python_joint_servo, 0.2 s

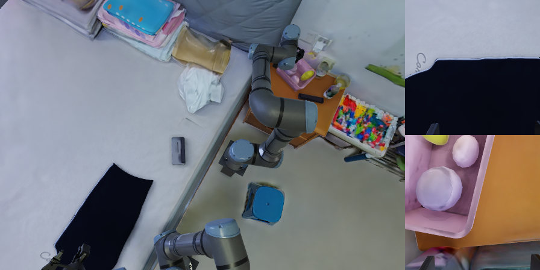R joints -160 -100 -104 -57 84 118, 39 -933 179, -5 -19 -98, 15 97 -20, 88. L joints -45 -53 -109 -86 70 43, 374 396 428, 49 1 -87, -2 -100 -2, 88. Camera 46 -6 1445, 13 -24 -96, -88 -48 0
right.servo_j([-2.800, -1.746, -1.817, -0.988, 1.461, 2.057])
right.gripper.move(0.088)
left.servo_j([-0.782, -0.922, -1.908, -1.502, 1.224, 0.744])
left.gripper.move(0.088)

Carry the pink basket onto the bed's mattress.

right.servo_j([-2.925, -1.810, -1.804, -0.957, 1.468, 2.197])
